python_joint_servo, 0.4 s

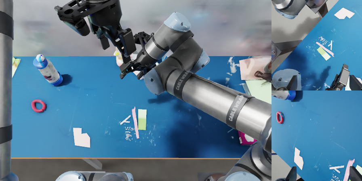R joints -48 -97 -109 -47 120 24, 425 96 225, -14 54 -83, 32 -77 -55, 88. L joints -89 -80 -73 -126 83 -134, 327 119 492, -15 -12 -98, 70 69 -19, 88. Camera -19 59 913, 49 1 -87, 1 -100 -1
right.servo_j([-0.846, -1.693, -1.910, -0.812, 2.094, 0.423])
right.gripper.move(0.088)
left.servo_j([-1.560, -1.388, -1.276, -2.206, 1.454, -2.333])
left.gripper.move(0.088)

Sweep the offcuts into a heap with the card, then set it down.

finish()
